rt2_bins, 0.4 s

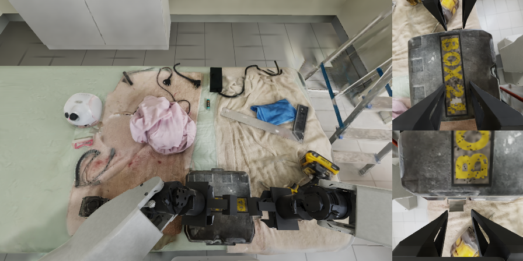R 376 -94 63, 0 32 -95, 100 -1 0, 47. L 386 66 99, 0 -49 -87, -99 9 -5, 46. Camera 328 111 678, 46 -1 -89, 0 -100 1

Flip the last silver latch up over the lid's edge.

0 125 131 113 177 128 128 228 128 128 128 128 128 128 124
